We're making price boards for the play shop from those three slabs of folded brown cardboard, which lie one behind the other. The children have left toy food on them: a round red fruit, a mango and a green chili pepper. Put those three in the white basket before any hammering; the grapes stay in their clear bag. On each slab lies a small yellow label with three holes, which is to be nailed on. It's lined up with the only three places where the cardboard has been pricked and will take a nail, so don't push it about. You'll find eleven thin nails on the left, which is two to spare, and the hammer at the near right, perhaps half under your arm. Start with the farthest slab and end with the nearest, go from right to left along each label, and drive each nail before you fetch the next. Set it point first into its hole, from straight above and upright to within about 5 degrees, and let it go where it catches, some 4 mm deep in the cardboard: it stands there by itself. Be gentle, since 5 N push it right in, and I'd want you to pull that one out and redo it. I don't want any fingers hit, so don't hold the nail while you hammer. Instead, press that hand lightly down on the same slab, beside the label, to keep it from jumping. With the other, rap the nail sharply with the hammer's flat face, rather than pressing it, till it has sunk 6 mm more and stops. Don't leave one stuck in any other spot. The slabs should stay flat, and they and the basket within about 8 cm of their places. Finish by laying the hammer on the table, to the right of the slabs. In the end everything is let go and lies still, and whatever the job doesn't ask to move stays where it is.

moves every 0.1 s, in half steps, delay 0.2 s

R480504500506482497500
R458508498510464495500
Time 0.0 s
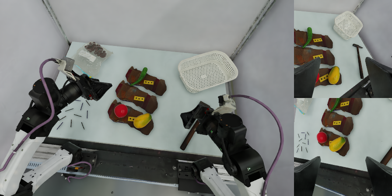C562 R549655314476548584588547499086 L462639343567512574568451446086

R440520502512436483500
R432520507517416474500
R429528517522400464500
R432540527524394457500
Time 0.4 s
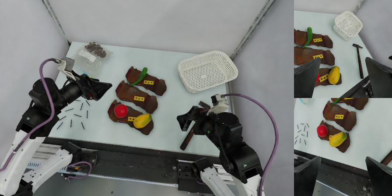C562 R544659314465550579589543512086 L462639343567512574568451446086

R436554527520394458500
R442560522516396460500
R448558521514400464500
R450556519515402466500
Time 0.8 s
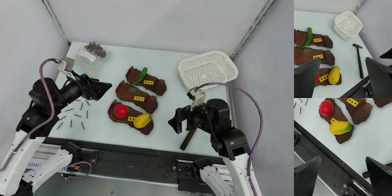C562 R535667318443558558581526553086 L462639343567512574568451446086

R449550517517402470500
R445540514519398472500
R445534514522398476500
R447536515522398478500
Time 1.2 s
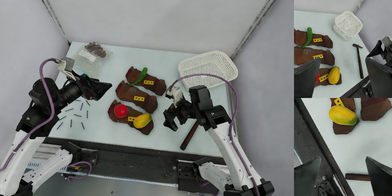C562 R528681323436571529554515583086 L462639343567512574568451446086

R449542517518402478500
R449544517516406480500
R449538517512412485500
R453534515511420487500
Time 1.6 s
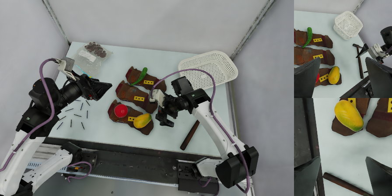C562 R520690328439579504512505599086 L462639343567512574568451446086

R461528512511432489500
R465524508509440489500
R467518509509454493500
R465514516508464497500
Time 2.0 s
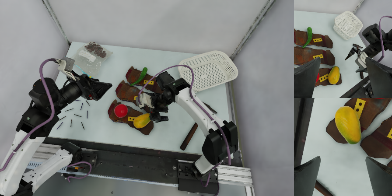C562 R511698333447583485473499596086 L462639343567512574568451446086

R471514513506478497500
R475514511502486498500
R482512504500492498500
R484508502498494498500
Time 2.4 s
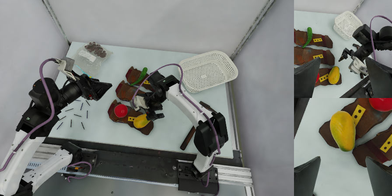C562 R506702335450585481460497592086 L462639343567512574568451446086

R492502497
R493496493496496498500
R495494490
R497492490
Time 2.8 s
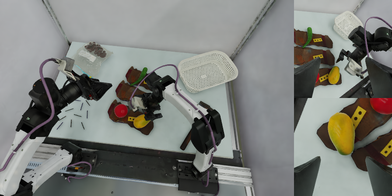C562 R504704336451585480459499591086 L462639343567512574568451446086

R499492490
R499490490
R499490490
R499490490
R499492490
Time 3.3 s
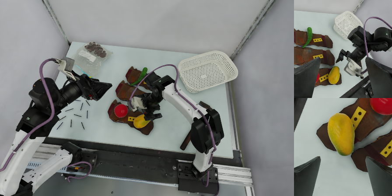C562 R504705336452585479459499591086 L462639343567512574568451446086

R501496490
R501500492
R502500496
hold
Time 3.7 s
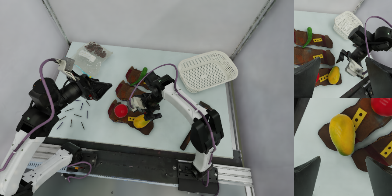C562 R504704335452585478458500591086 L462639343567512574568451446086

hold
hold
hold
R487510507505496506500
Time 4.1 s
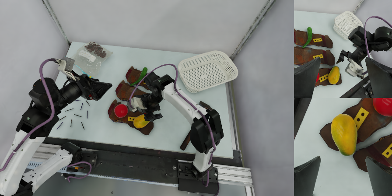C562 R504704335453585477458501591086 L462639343567512574568451446086

R475520515507494507500
R462540518509490511500
R451558517509488511500
R452574507507490511500
R456584499505492508500
R465580490501496506500
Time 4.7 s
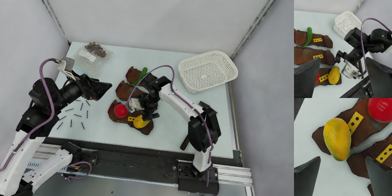C562 R500708337451585479454496589086 L462639343567512574568451446086

R471574487498498504500
R482560484496500502500
R488550481494500501500
R494540483496502498500
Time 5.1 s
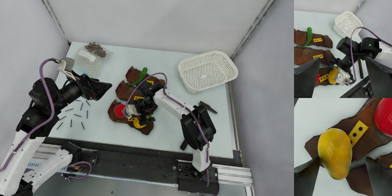C562 R496720334452585476450496586086 L462639343567512574568451446086

R496532484496500498500
R499524490
R500518496
R502516498
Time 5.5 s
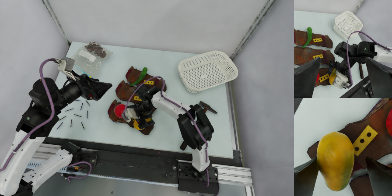C562 R495724332454585473448500586086 L462639343567512574568451446086

R502514496
R502514496498504500460
R502514496498504500460
R500512498498504500460
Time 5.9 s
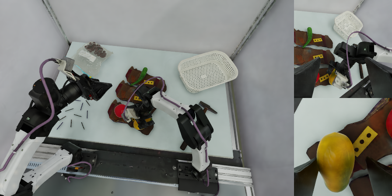C562 R495724332454585473448500586081 L462639343567512574568451446086

R500506500500502500460
R500504498500502500460
R500502498500502500460
hold
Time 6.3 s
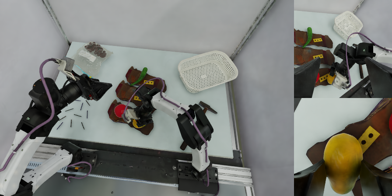C562 R495726331454585473449500586054 L462639343567512574568451446086

hold
hold
hold
R502478500504496504490 L498482476510508497500
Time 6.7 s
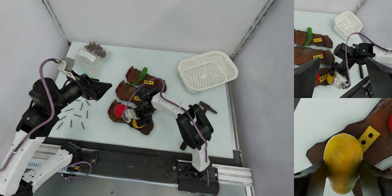C562 R495726331454585473450500587054 L462639343567512574568451446086

R502454500509494509490 L495464452522516496500
R502412522520498518490 L462512423526520515500
R502370542533502529490 L432566406528520535500
R530350575538524536490 L406608427519512568493
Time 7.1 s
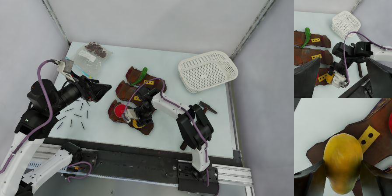C562 R495725331453584474450499587054 L461638340569509572566452442086

R563350600534544539490 L402626448507506592493
R600384612523562532490 L406618490490502600480
R618418613513570527490 L401602510482498598485
R621444606506572523490 L394588527475496593474
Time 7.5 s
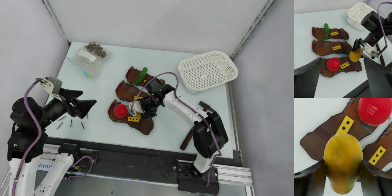C562 R501708341439579493462479590054 L445648331563518576578480441078

R623452604504574524490 L387588538471496589484
R626450608506576523490 L380592541468496584474
R628448611508580523490 L376588541466496582485
R632450611508580523490 L372584545468496580474
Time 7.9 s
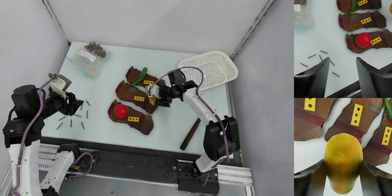C562 R521703357435574518501476597054 L430660336545550574583507445048

R634452613508582523490 L373576551470498577484
R638458612508582521490 L372580549470500576487
R643466616506584521490 L372586545465500572500
R647474618506586519490 L376594541463502570500
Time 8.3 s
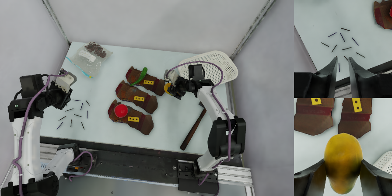C562 R541700372440567543541479589054 L414674344521575563579526444021

R651472623508588517490 L379606535459504567500
R655468623510590517490 L388616524456506559500
R657464623512590515490 L397622515453506553500
R661470618511592513490 L414618503454508543500
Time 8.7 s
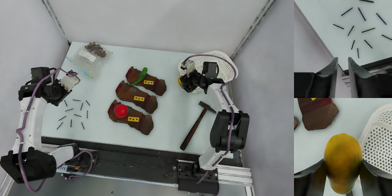C562 R560703385455565561574488567054 L398691350497590544568534436019

R662476612509594513490 L427616495453508535500
R663486602507594511490 L444608488458508522500
R662496594503594510490 L460600482463508514500
R656504589501586506490 L469584475469504507500
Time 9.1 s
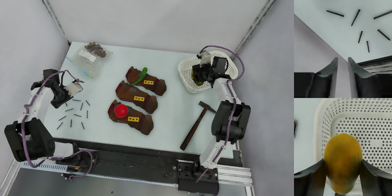C562 R583706401481564574596497528054 L386713351481596518559526424019

R647512583498578502490 L477572470472502503500
R627520577498556500490 L481558470476500500500
R608526573498538498490 L487548469478500498500
R595530563498526496490 L491538471480500498500
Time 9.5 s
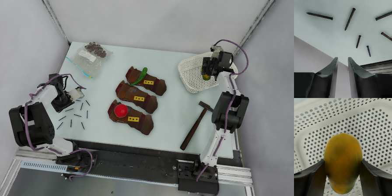C562 R599711413501566575600502497054 L383724349480598507558518421019

R586532555499520494490 L495530472482500498500
R572530535499516494490 L499522472484500498500
R558528520497512494490 L503518470484500498500
R547518509497510494490 L503514472486500497500
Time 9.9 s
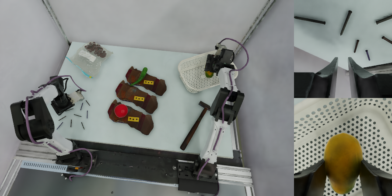C562 R608721424507568573599503488054 L382729347481598501559512420019

R541506508499510492490 L501510474486500499500
R537496506501510492490 L501510474486500499500
R537500504501510492490 L501508474488500499500
R539498506503510492490 L502508476488500499500
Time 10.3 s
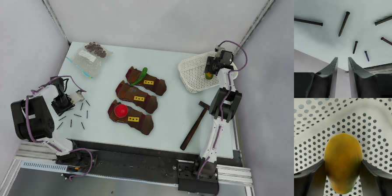C562 R610728425507571570599504486054 L382730347482598500559511420019

R539496508505510491490 L502508476488500499500
R539496508505510491490 L500506478488500499500
R539496508505510491490 L500504480490500499500
R539496508505510491526 L500502484492500499500
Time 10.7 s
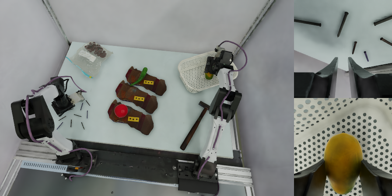C562 R610728425507571570599504486054 L382731346482598499559510420019

R539496508505510491526 L501500490
R539494508503510492525 L502500496
R531486505503508494500
R519470508505504493500
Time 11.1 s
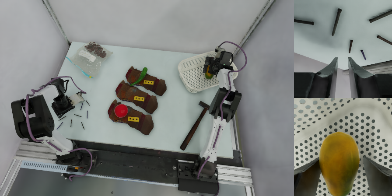C562 R612731425509571570599503484078 L382731344482598495559507420019

R506470503504502496500
R498474504
R494476505
R492478505
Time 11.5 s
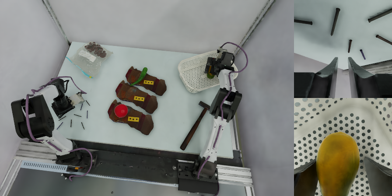C562 R616731425513571569598501481079 L382731344482598494559506420019

R492480503
R492482503
R492484501
R492486501
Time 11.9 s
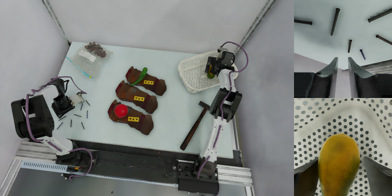C562 R616730426514570570598500480079 L382731344482598494559506420019

R492488501
R496486500
R498488500
R500492500
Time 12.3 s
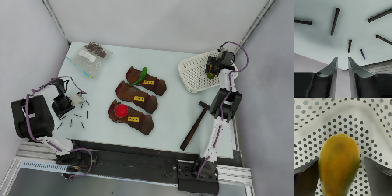C562 R616730425514570570598500480079 L382731344482598494559506420019

hold
R498508498
R498512498
R498512498
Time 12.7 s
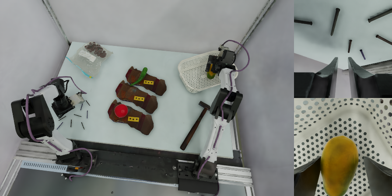C562 R616727426514569571598500480079 L382731344482598494559506420019

R498512498
R500512498
R500512498
R500512498
R498512498
R498512498
R503480508508500499500
R508448515516502496500
R489406507523504494500
R470364497529506491500
R431352473527508493500
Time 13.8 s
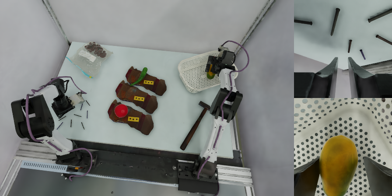C562 R616727425514569571598500481079 L382731344482598494559506420019

R398350464528506495500
R370384447520504500500
R361422436510502503500
R365458421500504504500
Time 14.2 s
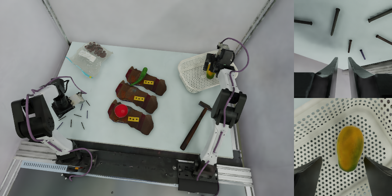C562 R605711418515563576598500480079 L382731344482598494559506420019

R372476413492504505500
R374480408493506507500
R374476406493506507500
R374476404491506507500
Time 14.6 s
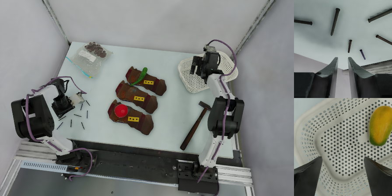C562 R578704403510565576599502485079 L382731344482598494559506420019

R374478404491506507500
R377484402488506505505
R379492398486508505505
R381496398484508504505
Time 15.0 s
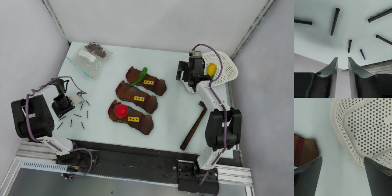C562 R558699391505566575599505489080 L382731344482598494559506420019

R383496399482508504500
R387498399480508502500
R389498399480508502500
R389492403482506500500
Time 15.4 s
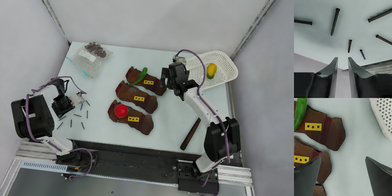C562 R536696377499570572599508493085 L382731344482598494559506420019

R388480409484506500500
R387476413486506497500
R389484415483506494500
R387502417481502488500
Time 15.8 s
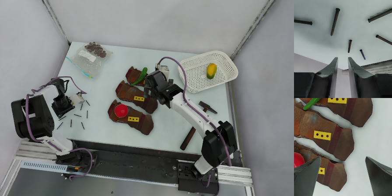C562 R514694361494576565599510498085 L382731344482598494559506420019

R385518419478500484500
R390522431480502484500
R396520442486502483500
R407530459490502485500
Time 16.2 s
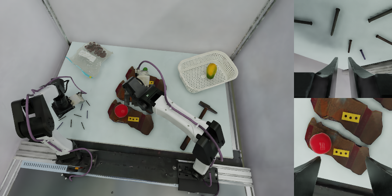C562 R491690348489579560599511504085 L382731344482598494559506420019

R417544472494502483500
R446562483494504481500
R467572495496504476500
R494572501496506476500
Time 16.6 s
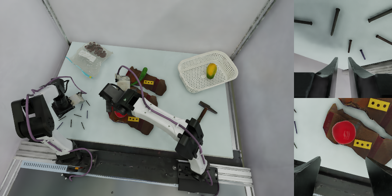C562 R472692341486582555599511509085 L382731344482598494559506420019

R505562506498506478500
R509548507498508482500
R509538507500506484500
R507532507501506486500
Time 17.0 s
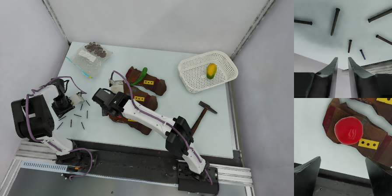C562 R468701340492585552600504509085 L382731344482598494559506420019

R505528508501504488500
R505522508503504490500
R505520508503504490500
R505518508503504490500
